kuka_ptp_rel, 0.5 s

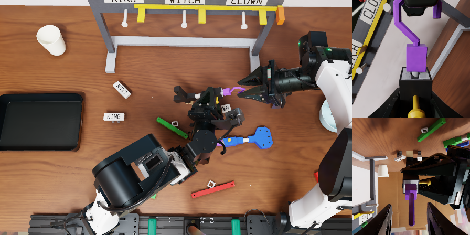R joints -3 104 81 -66 -59 95, 346 -127 188, 6 85 -52, -99 10 4, 33. L joints -56 115 38 74 -43 59, 350 -52 145, 98 -21 -2, -12 -47 -87, 23. Camera 10 43 892, 34 1 -94, 1 -100 0

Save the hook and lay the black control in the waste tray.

R: PTP_REL {A1 2.77, A2 -0.92, A3 -4.45, A4 9.09, A5 -1.03, A6 6.12}
R: GRIP(32.4)
L: GRIP(6.5)
